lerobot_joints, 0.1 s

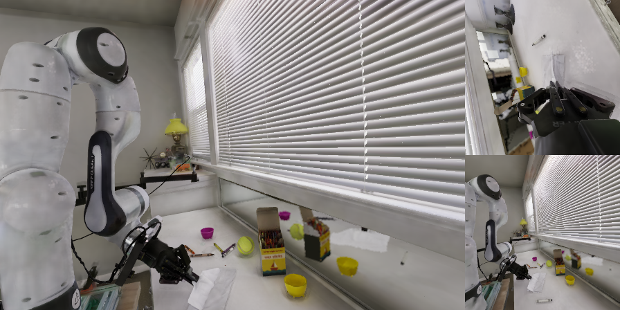R joints 35 8 15 -169 -102 122 88, 303 110 40, 75 -35 -56, -49 27 -83, 9. Camera 280 -531 420, 25 97 -6, 96 -25 -8
{"j1.pos": 35.4, "j2.pos": 8.3, "j3.pos": 15.3, "j4.pos": -168.8, "j5.pos": -102.1, "j6.pos": 122.0, "j7.pos": 88.4, "grip.pos": 10}

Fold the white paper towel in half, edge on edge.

{"j1.pos": 33.7, "j2.pos": 7.0, "j3.pos": 14.3, "j4.pos": -168.4, "j5.pos": -101.0, "j6.pos": 127.0, "j7.pos": 84.3, "grip.pos": 0}
